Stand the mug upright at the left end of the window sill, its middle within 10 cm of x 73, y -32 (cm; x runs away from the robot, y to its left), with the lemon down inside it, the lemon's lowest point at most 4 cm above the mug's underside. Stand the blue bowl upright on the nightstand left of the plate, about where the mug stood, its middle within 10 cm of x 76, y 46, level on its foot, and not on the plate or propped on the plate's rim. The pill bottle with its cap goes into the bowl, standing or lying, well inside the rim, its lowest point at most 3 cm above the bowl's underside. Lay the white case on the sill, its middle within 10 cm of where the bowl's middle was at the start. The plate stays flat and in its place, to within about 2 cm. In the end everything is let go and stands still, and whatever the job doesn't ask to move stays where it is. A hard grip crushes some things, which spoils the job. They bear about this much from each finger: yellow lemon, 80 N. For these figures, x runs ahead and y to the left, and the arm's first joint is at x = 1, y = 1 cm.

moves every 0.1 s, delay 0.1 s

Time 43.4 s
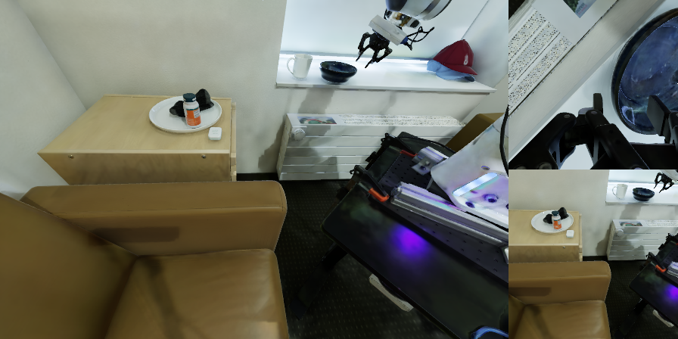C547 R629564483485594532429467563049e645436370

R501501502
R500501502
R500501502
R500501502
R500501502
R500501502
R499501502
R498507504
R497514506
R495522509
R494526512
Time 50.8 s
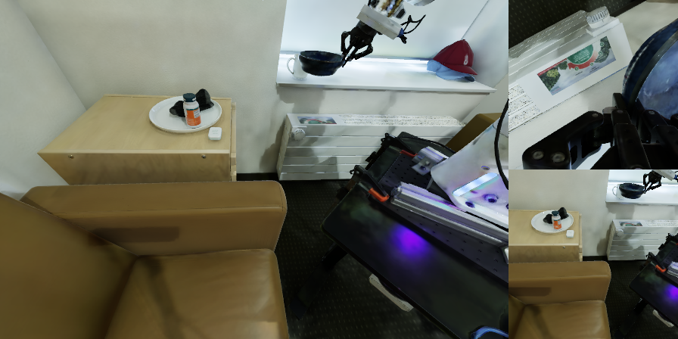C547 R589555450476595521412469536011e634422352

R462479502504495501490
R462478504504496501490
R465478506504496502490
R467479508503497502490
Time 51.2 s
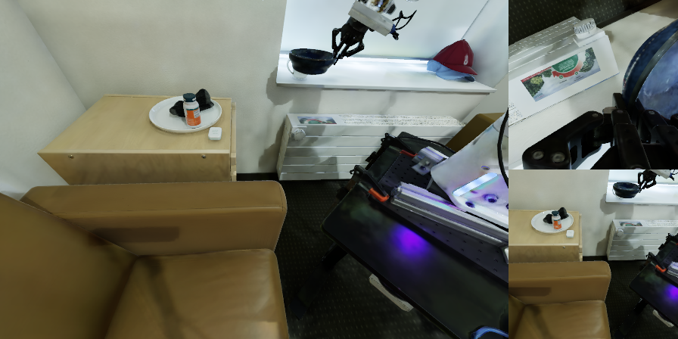C547 R578553447475595520410470530011e631422351

R469480509503497502490
R473481510503498501490
R478482511504498501490
R481483511504499501490
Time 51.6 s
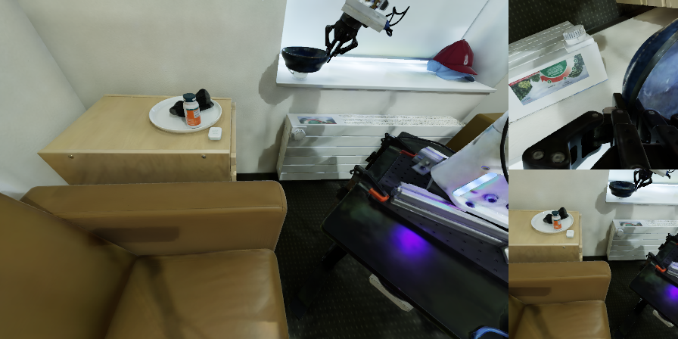C547 R572551445474595519409470528011e629422350

R484484512504499502490
R484484512504499502490
R484484512503499502490
R483484511503499502490
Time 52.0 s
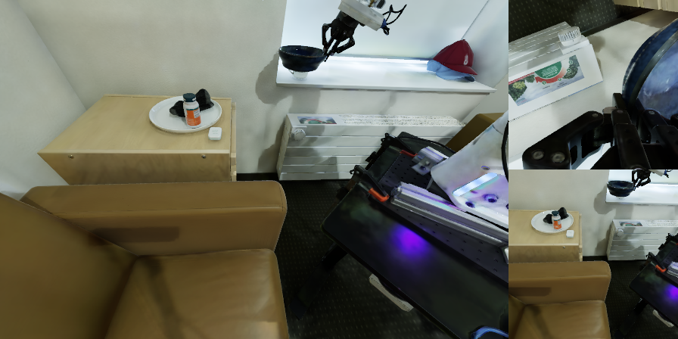C547 R569551445474595519408469526011e628422350

R483484511503499502490
R485485512504499502490
R488485512504499502490
R490486513504500502490
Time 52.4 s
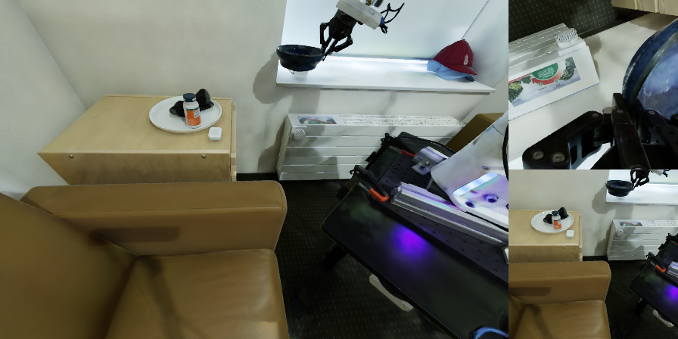C547 R567550445474595519408469525011e628422350

R491486513504500502490
R491486513504500502490
R491486513504500502490
R492488512503500502490
R494491508
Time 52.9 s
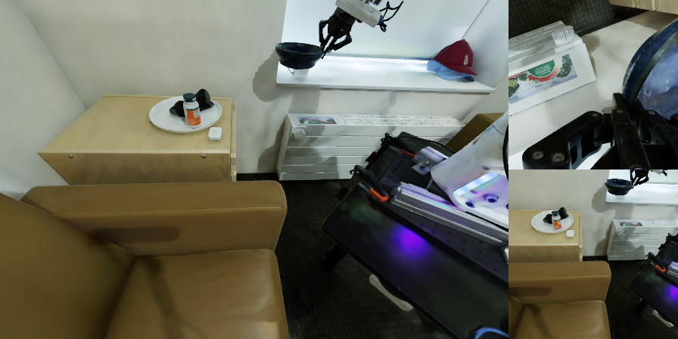C547 R566548447473594520408468524011e628422350

R498496504
R500499501
R502501500
R502501500
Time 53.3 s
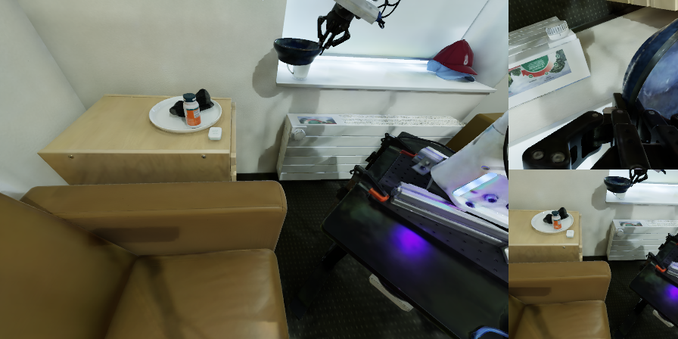C547 R565546448472594521409467524011e628422350

R502501500
hold
hold
R499502499
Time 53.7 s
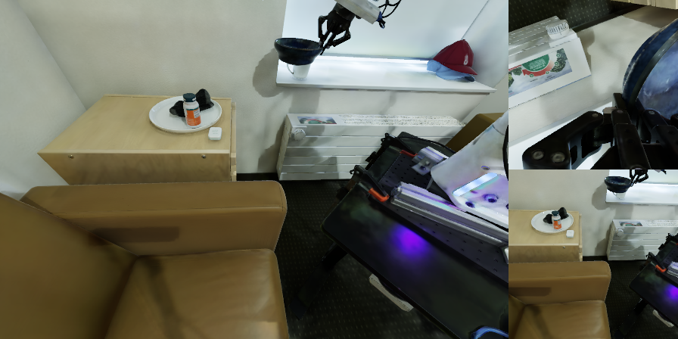C547 R565546448472594521409467524011e628422350

R499502499
R499502499
hold
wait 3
R496500500e499501501
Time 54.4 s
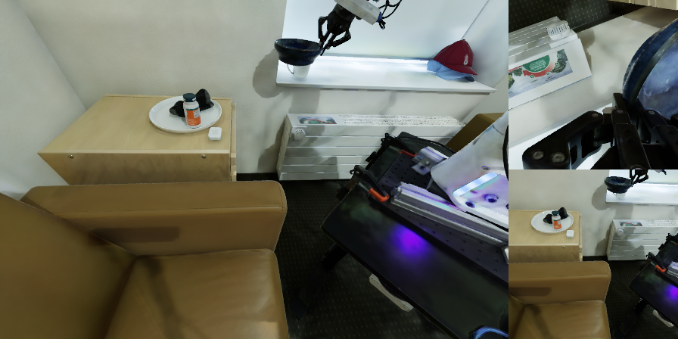C547 R565547448472594521409467524011e628422350

R488498500e497501503
R475497500499499502490e495503506
R460495501499498503490e491505510
R445493502498497504490e487508515
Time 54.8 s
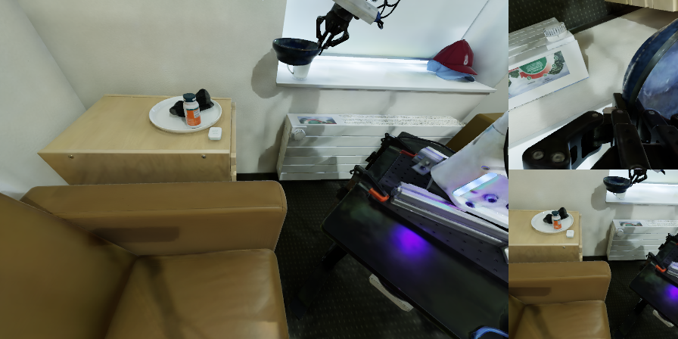C547 R561546447471593521409466524011e626422351

R431492501497497504490e483511520
R420494498496496504490e478514524
R412496493495495503490e472517525
R407500487494494502490e466520525
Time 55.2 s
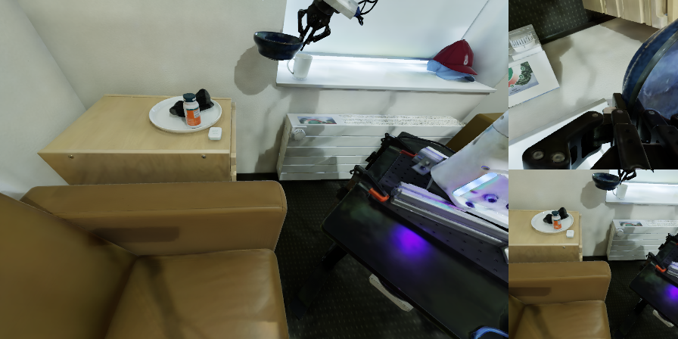C547 R538542445465592520410461521011e620424354

R402503481493494501490e459523524
R399507474494493499490e452525520
R397510467495493498490e445527515
R396512460496493496490e440529509
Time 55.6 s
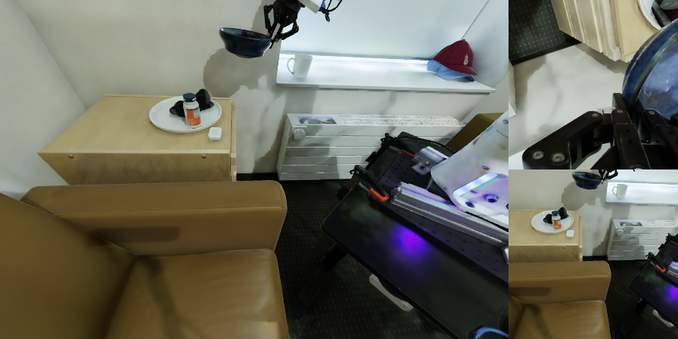C547 R508541435461591513410459517011e609429357

R397514452497493495490e436531501
R400515446498493494490e435532493
R404516440500492493490e434533485
R410516436502492493490e436533478
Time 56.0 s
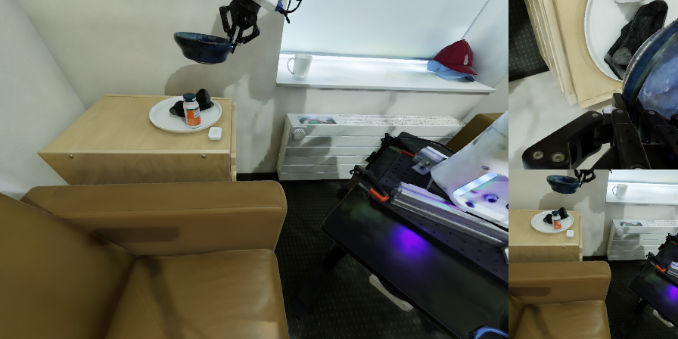C547 R476543416461592507409461512011e592436355

R417515434504492493490e440533472
R425513433506493493490e445532468
R433512435507493493490e451530465
R442510439508494494490e457529465
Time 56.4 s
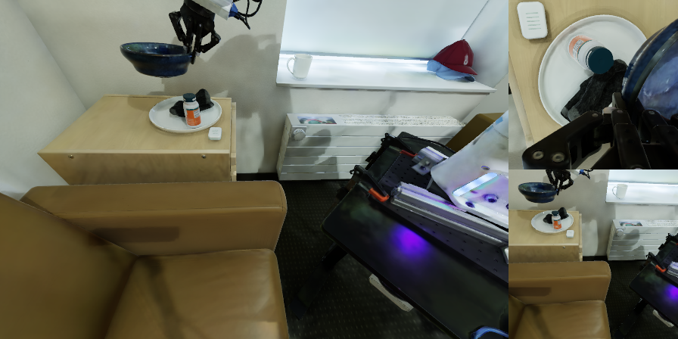C547 R451545391463593506407463503011e577442346

R452508446508494494490e463526466
R462507456508495495490e470523470
R472507469507496495490e477520476
R483506485506498495490e483516484
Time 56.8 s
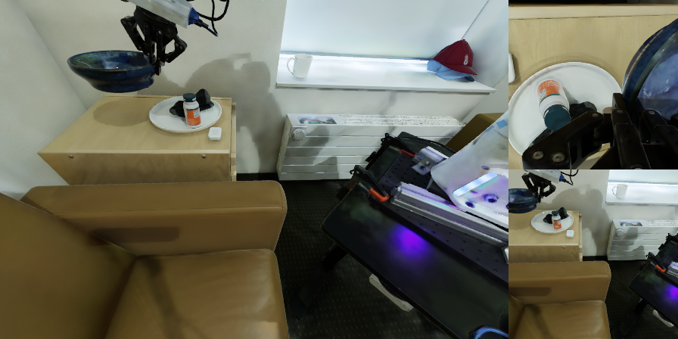C547 R437545371464593508407464496011e569447337

R492507500505499495490e488513492
R498507510505500496490
R501507514505500496490
R503507514504500496490
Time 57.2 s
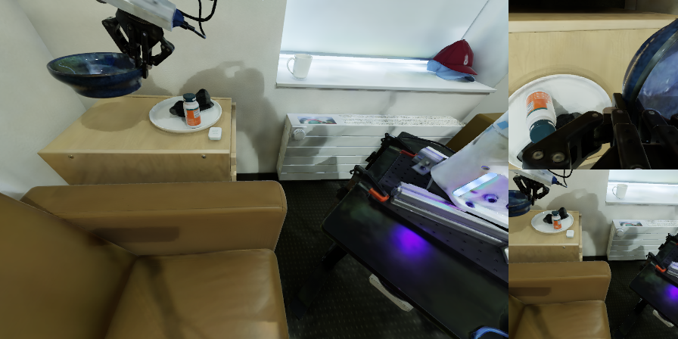C547 R434545368464593509407464495011e566449335

R503507511504500496490
R502507509504499496490
R501507506503500496490
R500505503502500498490
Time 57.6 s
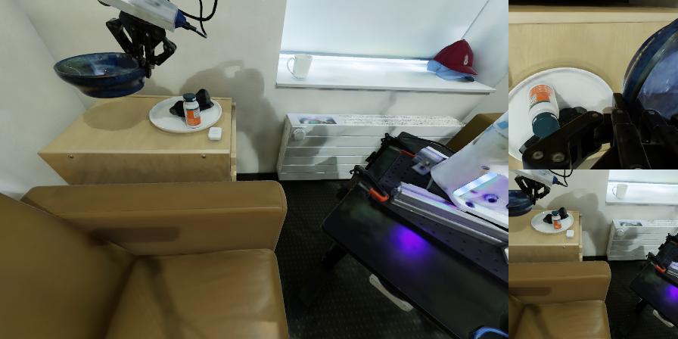C547 R435546371466593511406467494011e566450335

R499502501
hold
hold
R502499501
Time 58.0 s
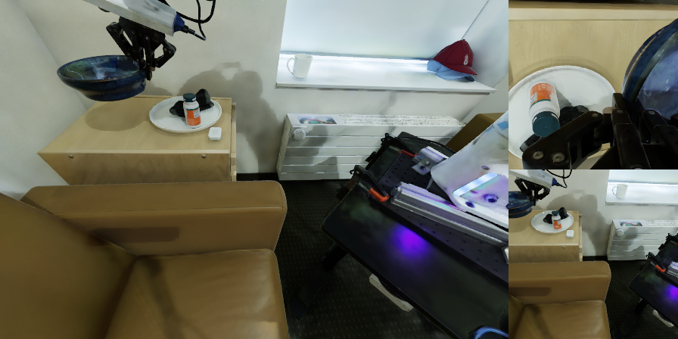C547 R434547371467594512406467494011e565451334

R502499500
R502500500
R502500499
R502500499
R502500499
R502500499
R498507500
R494514501
R487527503
R479538505
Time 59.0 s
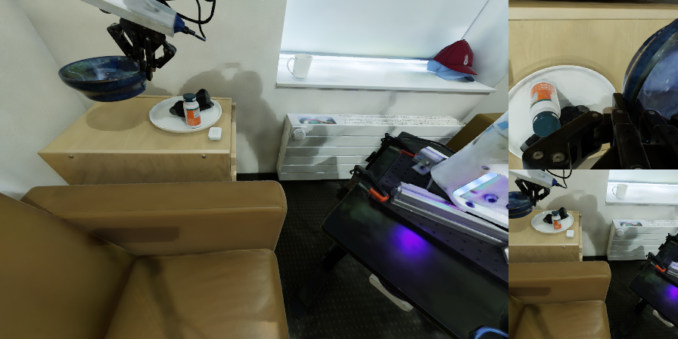C547 R435549371468594512405468494011e564453335

R474541507
R471545508
R469546508
R469546509
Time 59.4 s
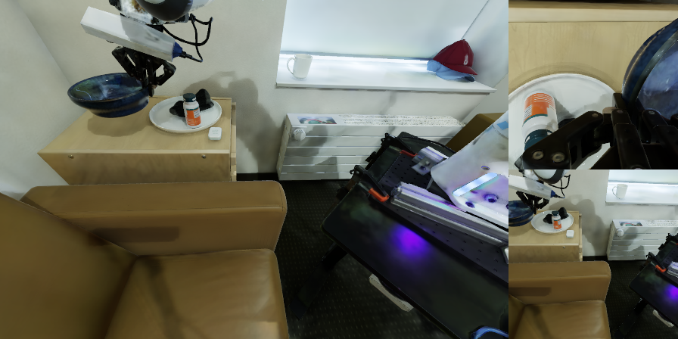C547 R431561372469594512405470494011e559462336

R474534508
R478532507
R482529506
R485527506
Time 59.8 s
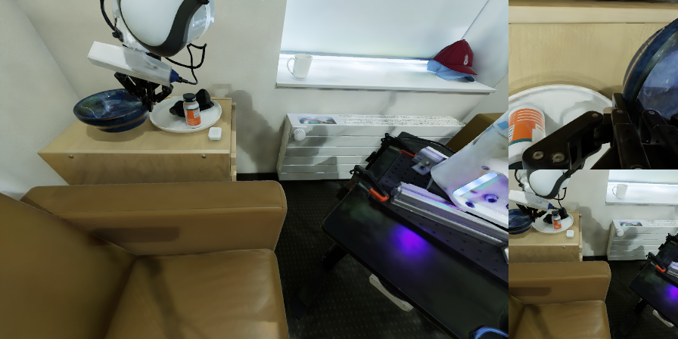C547 R426572373469594512405469494011e555473337

R488525506
R489522506
R490517506
R490514505
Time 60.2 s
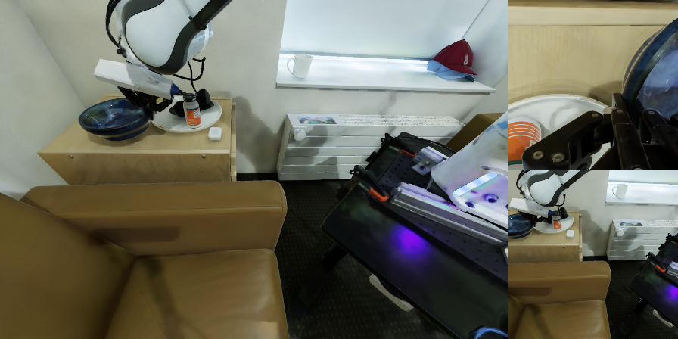C547 R425579373469594512405470494011e553479337

R491512505
R492511504
R493512504
R493512504
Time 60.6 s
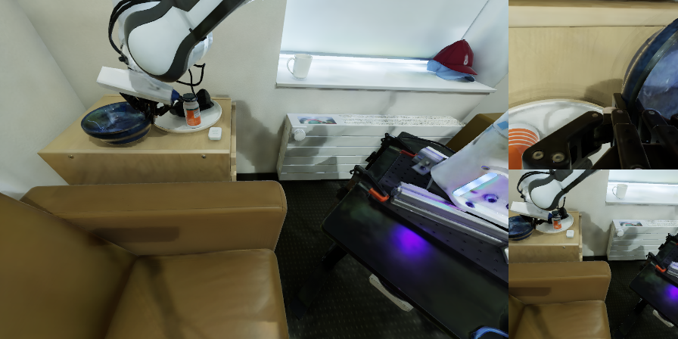C547 R425581373469594512405470494011e553482337

R493511504
R493508504
R492505505
R492503505
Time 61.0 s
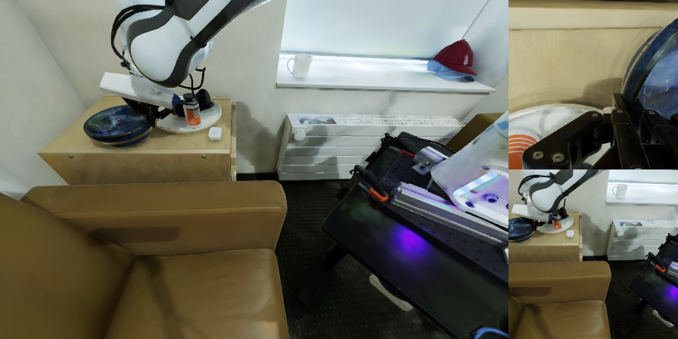C547 R425583373470595512405470494011e553483337

R493502505
R493503504500500503529
R495503503500500502529
R497504502499500501528
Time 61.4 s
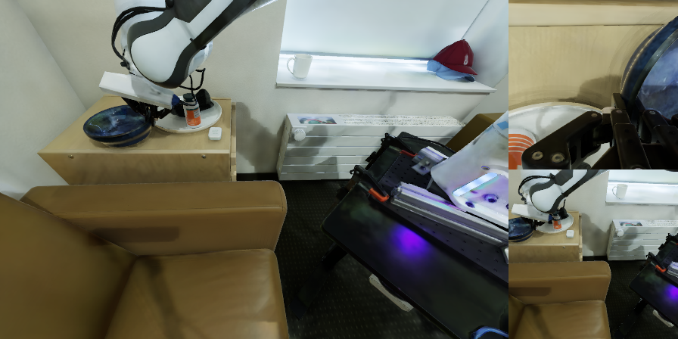C547 R423582374467594513406467494021e552484337

R501507500499500500519
R503509498499500499510
R503508497
R503506496
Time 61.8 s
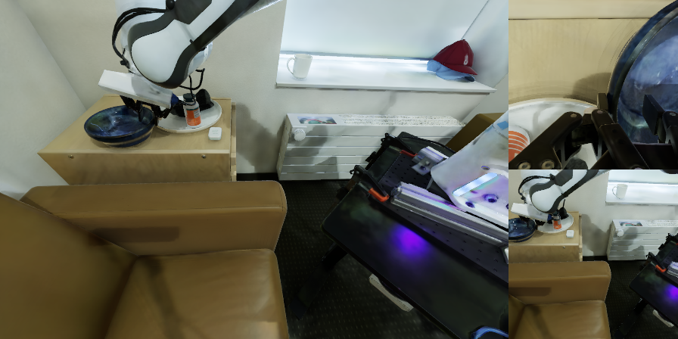C547 R422583375466593513406467494040e552486338

R503503496
R502501497
R502500498
R502499499
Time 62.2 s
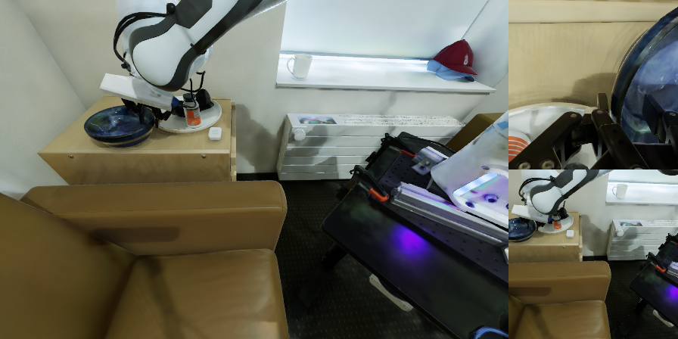C547 R422584374467593512406467494040e552486338

R502499499
R502499499
R502499499
R502499499
R502499499
R502499500
R502499500
R502499500
R502499500
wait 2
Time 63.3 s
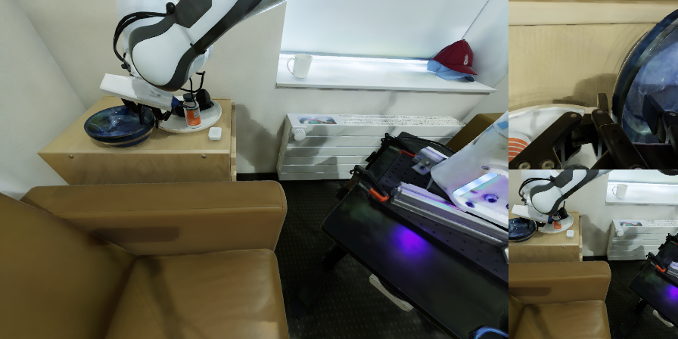C547 R423584374467594512406468495040e552486338

hold
hold
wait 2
R504493499502495499500
R507484498504491499500
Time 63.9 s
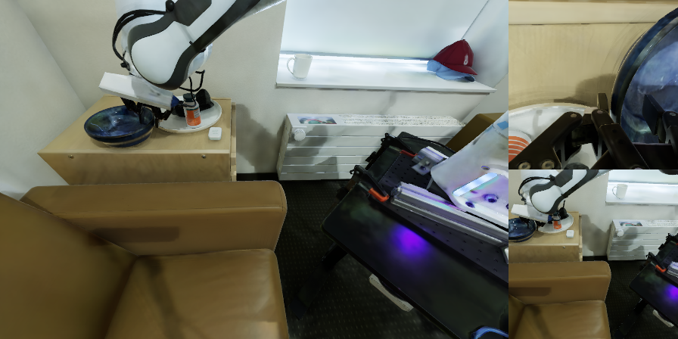C547 R423584374467594512406468493040e553484338

R512470496507485499500
R515459495510480499500
R519452494512477499505
R522450493513475499505
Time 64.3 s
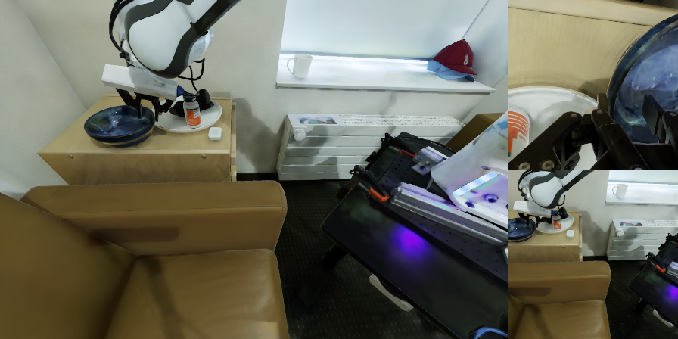C547 R425574373467593513408471475040e555475337

R528454496513475500513
R532457499513474500508
R535470506513475500514
R536480512512476500507
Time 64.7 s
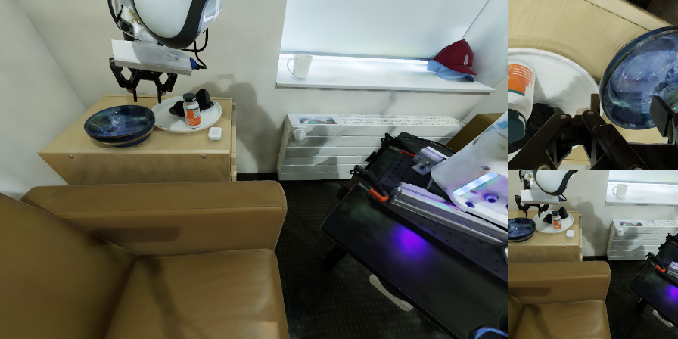C547 R431561372465592515417477450055e560461337

R537491517512475500513
R536497521513475500507
R537501525513474501513
R536502526513475501508
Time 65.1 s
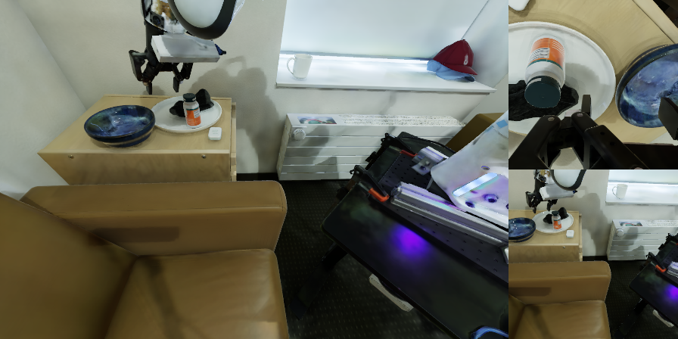C547 R442560378464592517431485429070e567451341

R527501519510481502506
R523500517508483502508
R518498513507485502508
R515498512507486502505
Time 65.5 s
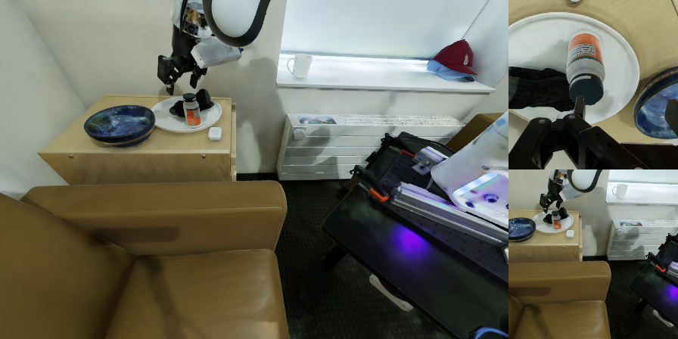C547 R451562385462591517445492417084e572447345

R512497512507488503500
R508497510505490503500
R505497508505492503505
R503496507504493503505
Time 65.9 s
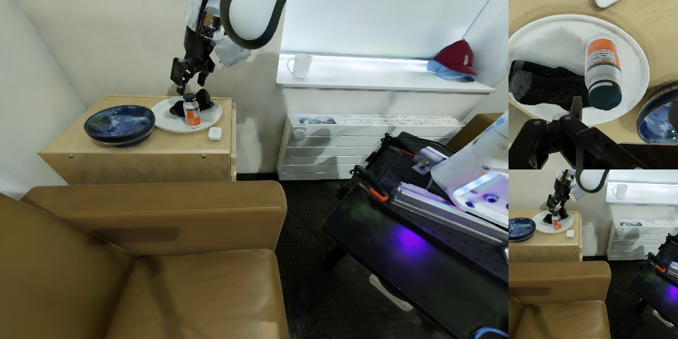C547 R456563387461590517453496412085e574446347

R502496507504493503500
R502496507504493503500
R502496508504494503500
R501496509504494504500
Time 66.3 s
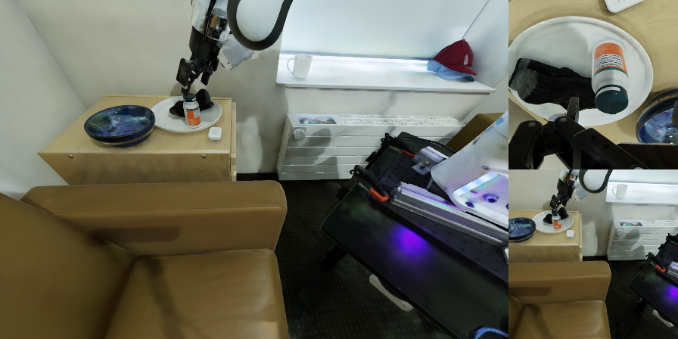C547 R458563389460590517458499409088e576445349

R499495506503496504500
R497495504502497504500
R495495503502498503500
R494494502502498503500
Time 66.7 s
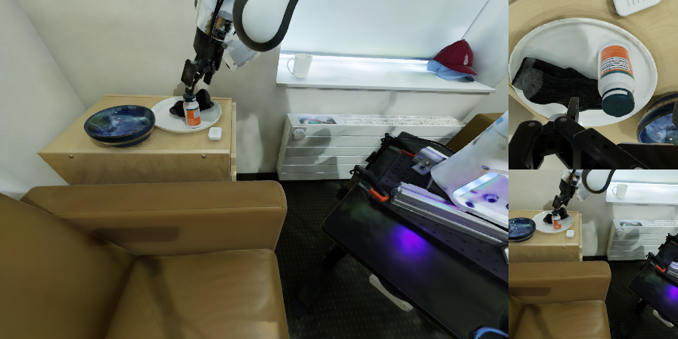C547 R460563390460590517461500408088e576445350

R494494503502499503500
R494495503502499503500
R495496503501500503500
R496498503
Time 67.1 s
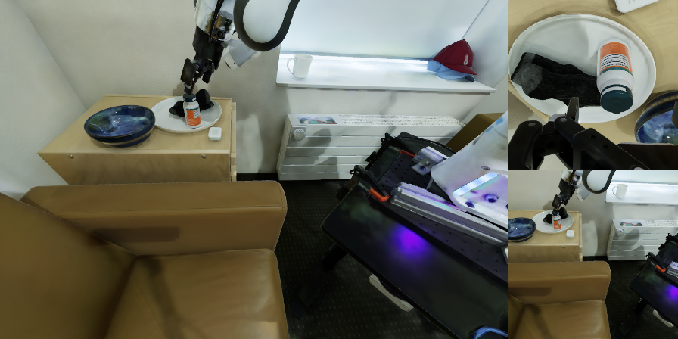C547 R459562390458589518462501407088e577445350

R498499502
hold
R498501499
R499502499
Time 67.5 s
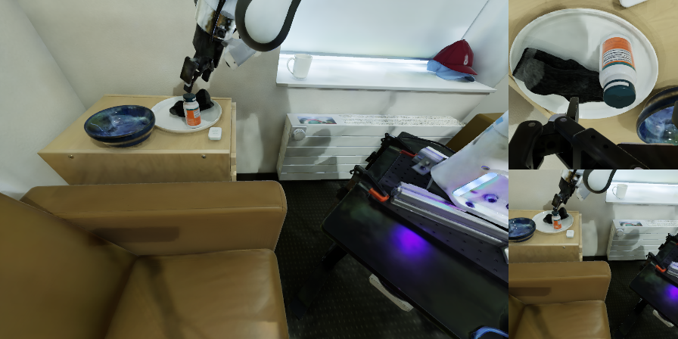C547 R458562391457589518462500408088e577445350

R499502499
hold
hold
hold
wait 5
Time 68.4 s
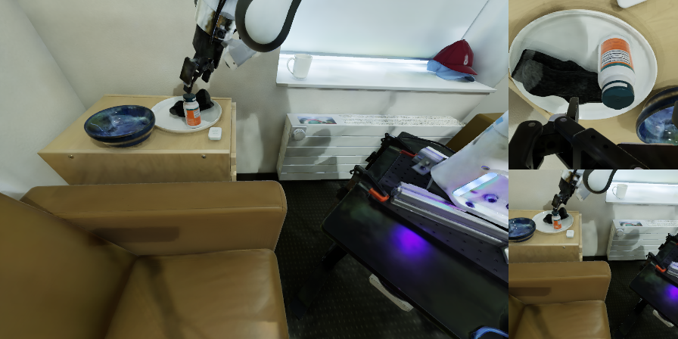C547 R458562390457589518461500408088e577445350

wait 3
R501504500501500503500
R504510499502500505500
R502524501503500505500
R500533503503500504500
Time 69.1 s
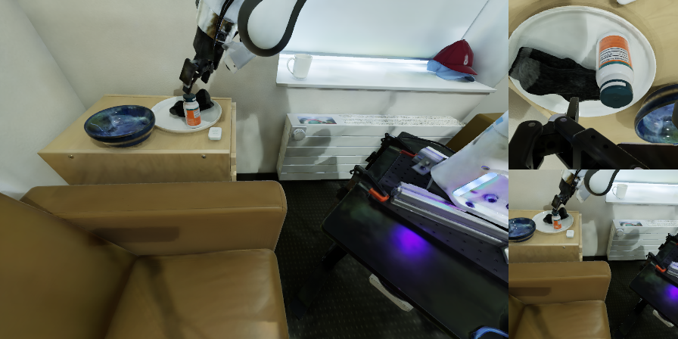C547 R458564390453586519462499408088e575446350

R497529502502500503500
R492525503
R488519506
R486515509
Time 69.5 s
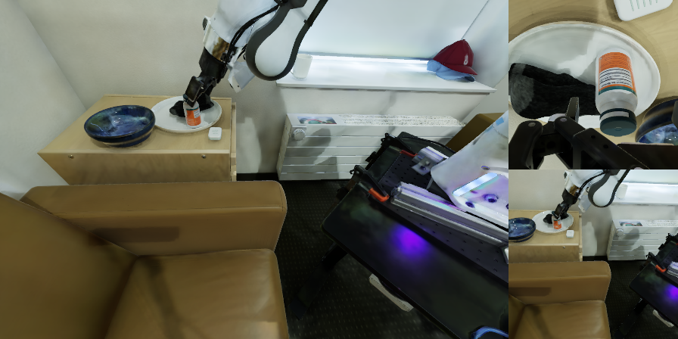C547 R458573390451585518462498408088e572451351

R486513509
R487512508
R489509507
R490508506
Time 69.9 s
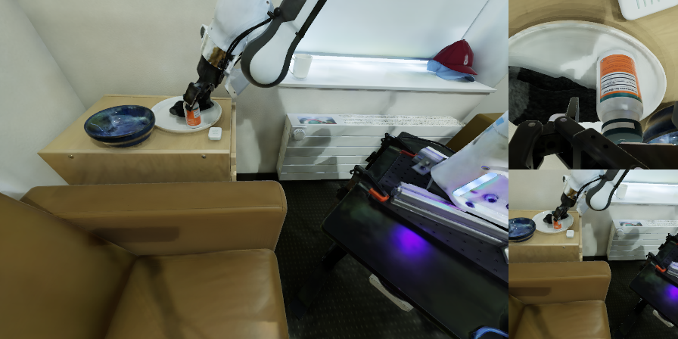C547 R455577391451585519462498408088e569455352

R491507506
R491508506
R491508506
R493506506
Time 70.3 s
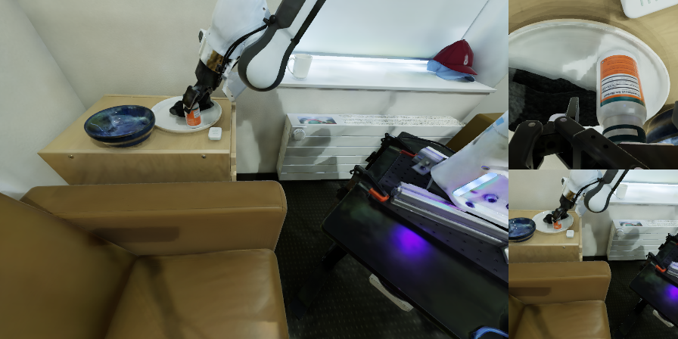C547 R454579392451585519462498408088e568458352

R494504505
R496502504
R496500504
R497499504
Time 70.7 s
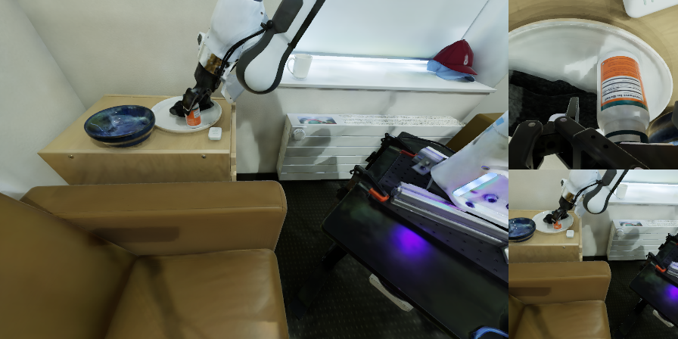C547 R453580392451585519462498408088e567459352

R497499504
R498500503
hold
hold
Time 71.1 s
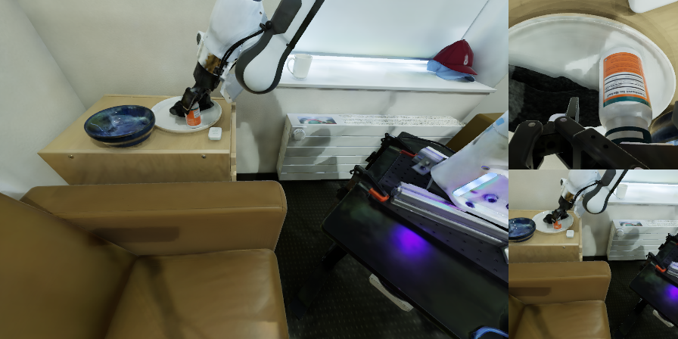C547 R452580393451585520462500408088e567459352

hold
hold
hold
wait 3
R501500500500500500460
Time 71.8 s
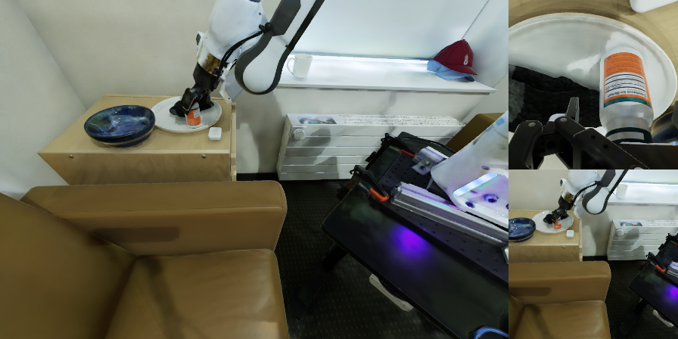C547 R452580393451585520462500408088e566460351

R501500500500500500460
R501500500500500500460
R501500500500500500460
R501500500500500500460
